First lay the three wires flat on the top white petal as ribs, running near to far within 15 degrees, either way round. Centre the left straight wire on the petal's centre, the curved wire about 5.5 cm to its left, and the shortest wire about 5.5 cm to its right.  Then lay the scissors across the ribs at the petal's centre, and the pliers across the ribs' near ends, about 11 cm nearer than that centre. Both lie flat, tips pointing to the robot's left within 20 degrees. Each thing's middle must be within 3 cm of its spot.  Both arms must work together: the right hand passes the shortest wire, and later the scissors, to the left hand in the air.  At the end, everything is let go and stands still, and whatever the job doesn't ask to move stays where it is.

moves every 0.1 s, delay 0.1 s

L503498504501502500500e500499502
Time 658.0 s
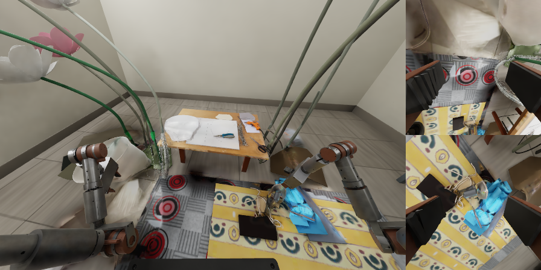C538 R611661357498596527577484562072e647636286 L384662355496597524501476597072e415641288 E500537

R498498501 L513491516503507500500e497498507
R498498501 L527481529505513501500e495494514
L540472539507519502500e494491521
L552465543508524502500e492487526
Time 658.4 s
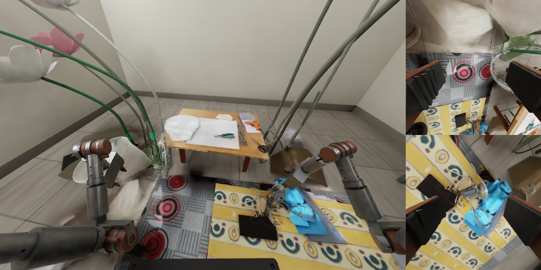C538 R611661357498596527577484562072e647636286 L392656363499596529513471595072e415640291 E500537

L562460542508528504500e491484530
L569458538508531506500e491480533
L572459529508532508500e491477533
L572462518507532511500e492475533
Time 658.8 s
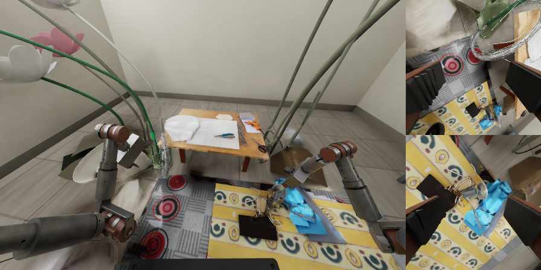C538 R611661357498596527577484562072e647636286 L419639380508592539551463577072e412632304 E500537

L569470508505531513500e492472533
L561479500503529515500e492471531
L551487493502527516500e493471528
L540494489501524517500e494472525
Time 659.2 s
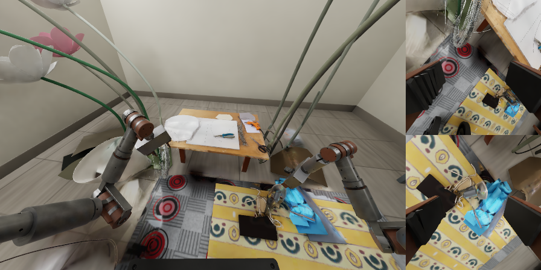C538 R611661357498596527577484562072e647636286 L448627383509591541585472544072e409621317 E500537

L528500488500520517500e494473521
L518504489499516515500e495477517
L511507491499513513500e496481513
L506507493499509510500e497486509
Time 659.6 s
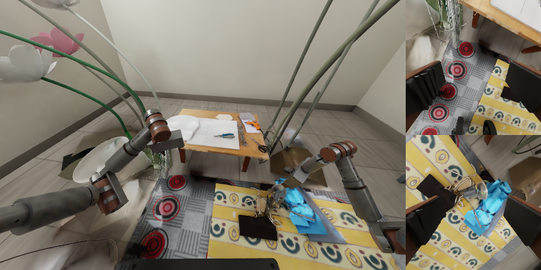C538 R611661357498596527577484562072e647636286 L460627378500592539598492519072e407611325 E500537

L502505495500505507500e498492505
L500503498500502503500e499497502
L499502499
L498502499
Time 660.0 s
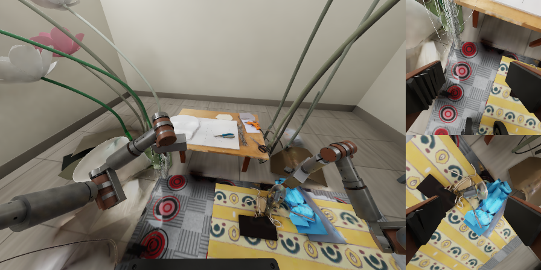C538 R611661357498596527577484562072e646636286 L461628377496592539599499513072e406607327 E500537

L499502499
L499502500
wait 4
R496500502500501501500e498500503
R483499508499503504500e491499510
R465497516498504508500e482497520
R448494522498506510500e474493529
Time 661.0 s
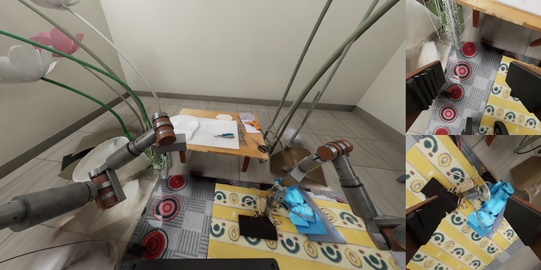C538 R606661359495596526579488560072e644635289 L461628377495592539599500513072e406607327 E500537

R434489526497507511500e468489537
R423483527497507511500e462482543
R418477526497508509500e458475546
R416472524497508507500e456468547
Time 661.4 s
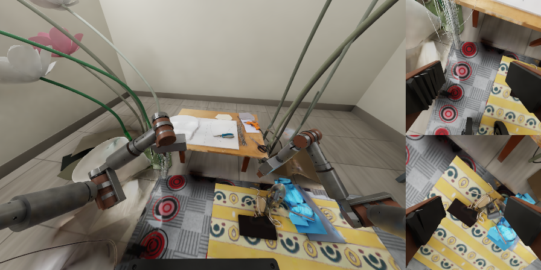C538 R577657370483596522587504550072e630629304 L461628377495592539599500513072e406607327 E500537

R418468521498508504500e455460545
R425466517500508501500e457455542
R435465516503508499500e460452536
R446467514504509497500e464451530
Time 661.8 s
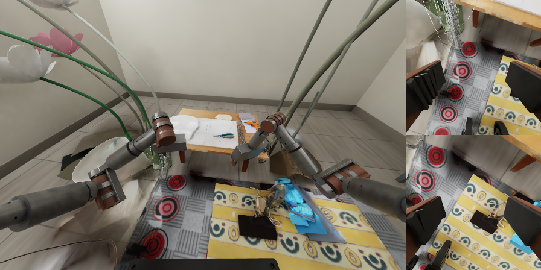C538 R541643378482596523593509535072e611611323 L461628377495592539599500513072e406607327 E500537

R458469513505509496500e468453524
R470473512506507496500e474459517
R480479509505506497500e481469511
R489487506503504498500e489481506
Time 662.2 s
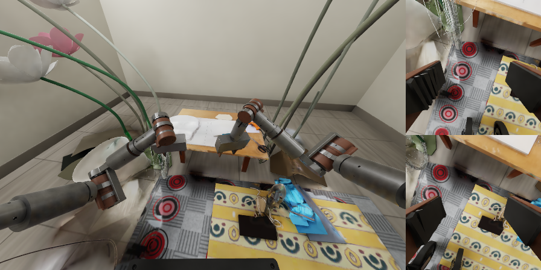C538 R529634383490595530597503525072e600597331 L461628377495592539599500513072e406607327 E500537

R495495503e495492502
hold
hold
hold
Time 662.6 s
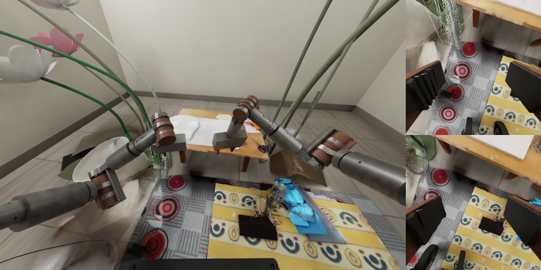C538 R527632384492594532597501523072e598592332 L461628377495592539599500513072e406607327 E500537

hold
R500502500500500500460 L500502500500500500460
R500503500500500500460 L500504500500500500460
R500504499500500500468 L500504500500500500468
R500504500500500500484 L500504500500500500483
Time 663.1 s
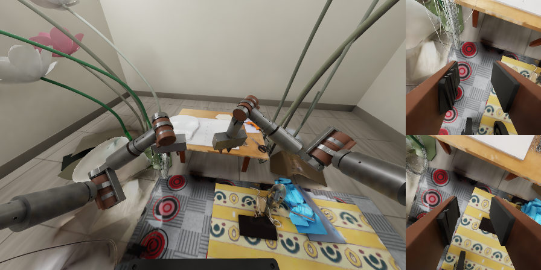C538 R527632384492594533597501523032e598593332 L461628377496592539599499512032e406607327 E500537

R500503500500500500493 L500503500500500500493
R500503500 L500503500
R500503500 L500503500
R500502500 L500502500
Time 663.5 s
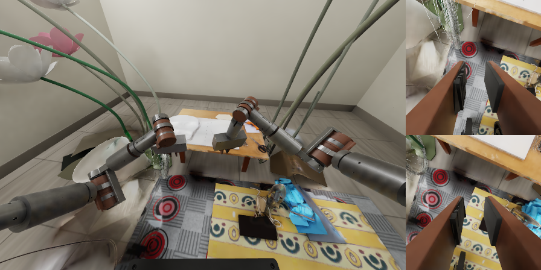C538 R527633384492594533597501523022e598593332 L461630377496592539599499512021e405608327 E500537

R500502500 L500502500
R500503500 L500502500e496497502
R500503500 L500503500e496498502
R501503500 L499503500
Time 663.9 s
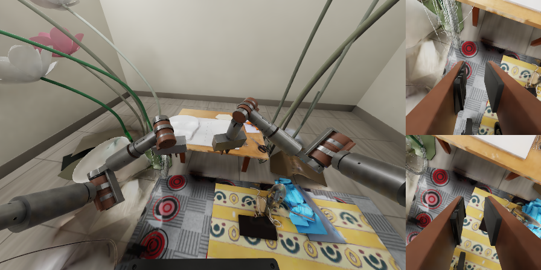C538 R526634384492594533597501523022e598594332 L461631377496592539599500512020e405608327 E500537

hold
R500502500 L500501500
L500502500
R500502500 L500502500
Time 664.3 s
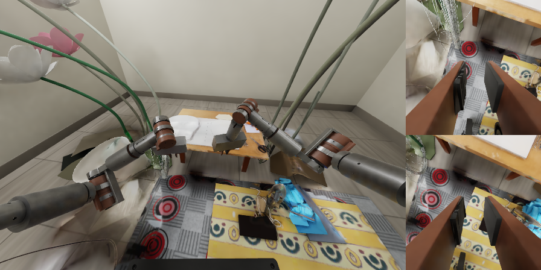C538 R527635384492594533597501523022e598594332 L461632377496592539599500512020e404608327 E500537

R500502500 L500502500
R500502500 L500502500
hold
hold
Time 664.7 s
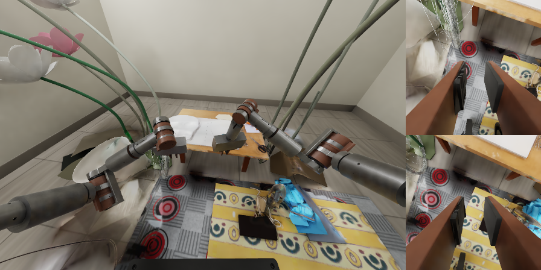C538 R526635384491594533597501523022e598594332 L461632377496592539599500512020e404609327 E500537

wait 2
B505500499
B510500498
B515500497
B518499497
B519499497
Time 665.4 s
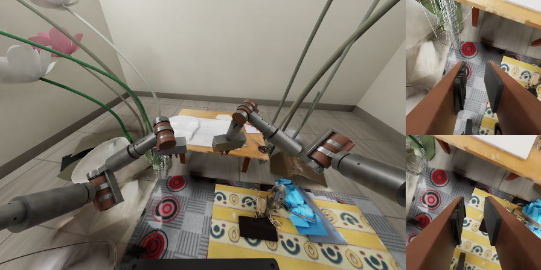C538 R529632385491594533597501524022e602591334 L464629377495592539599500514020e408605326 E500537

B519499496
B519499496
B519499496
B519499496
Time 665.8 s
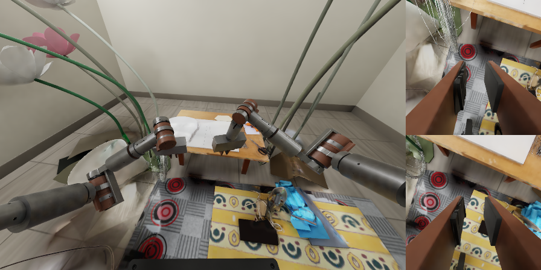C538 R529635380491594533597501523022e601595328 L463632373496592539599500513020e407609323 E500537

B519499496
B519499496
B519499496
B519499496
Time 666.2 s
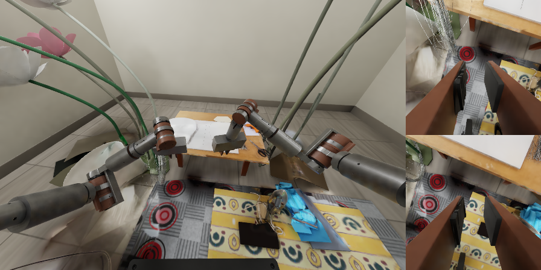C538 R528639383491594533597501523022e600599331 L463636376496592539599500512020e406613326 E500537

B520499496
B520499496
B520499496
B519499496
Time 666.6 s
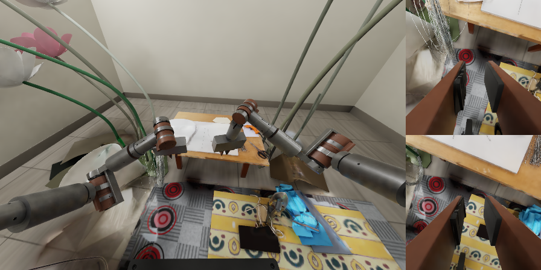C538 R526634384491594533597501523022e599593332 L461631376495592539599500513020e404607326 E500537

B519499496
B519499496
B519499496
B519499496
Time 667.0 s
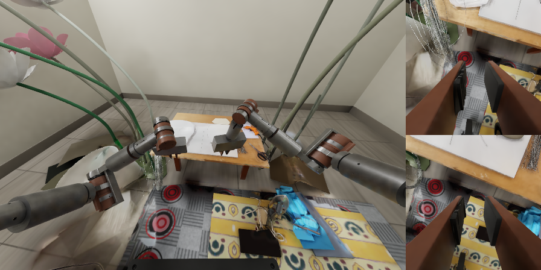C537 R529635383491594533597501524022e601595332 L463633375495592539599500514020e407609324 E500537

B519499496
B519499496
B519499496
B519499496
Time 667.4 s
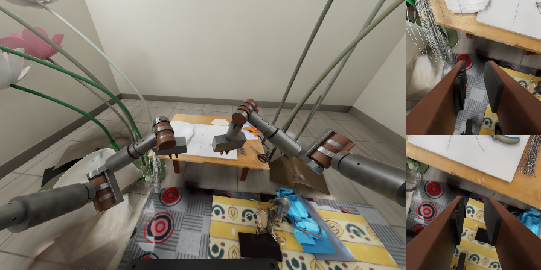C537 R530633385491594533597501524022e602593333 L465630377495592539599500513020e408607326 E500537

B519499496
B519499496
B519499496
B519499496
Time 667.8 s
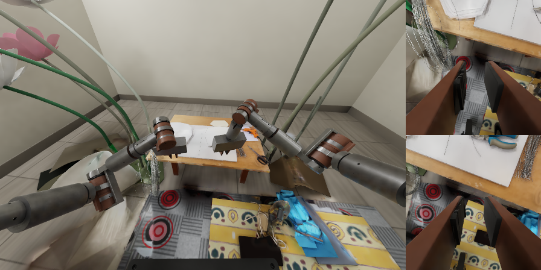C537 R530633386491594533597501523022e602592334 L465630378495592539599500513020e408606327 E500537

B520499496
B520499496
B520499496
B519499496
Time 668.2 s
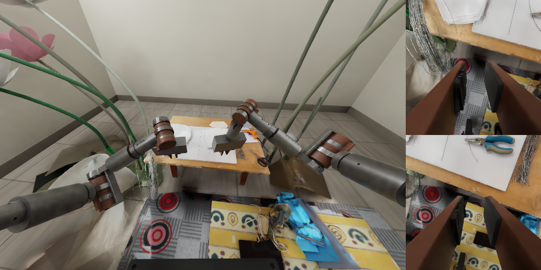C538 R529633383491594533597501523022e601592330 L464630375496592539599500512020e407606325 E500537

B519499496
B519499496
B519499497
B519499496
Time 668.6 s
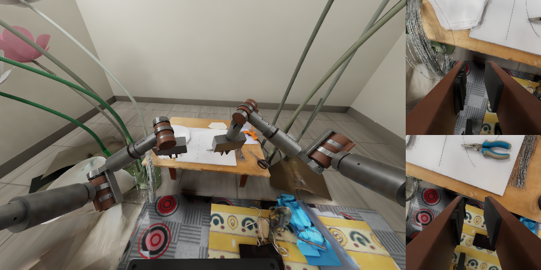C538 R524632384492594533597501523022e596591331 L459629377496592539599500512020e402605327 E500537

B519499496
B519499496
B519499496
B519499496
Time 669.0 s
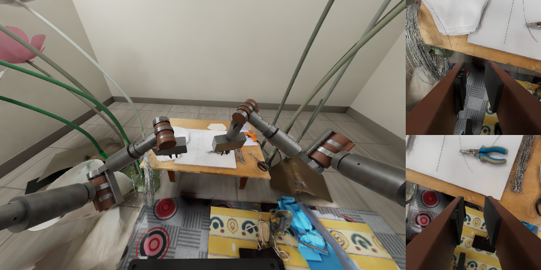C538 R529631388491594533597501523022e601591336 L464628380495592539599500513020e407605330 E500537

B519499496
B519499496
B520499496
B520499496
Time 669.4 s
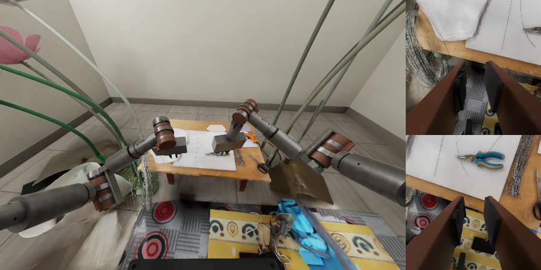C538 R529635383491594533597501523022e600594331 L463632376496592539599500512020e406608326 E500537

B520499496
B519499496
B519499496
B519499496
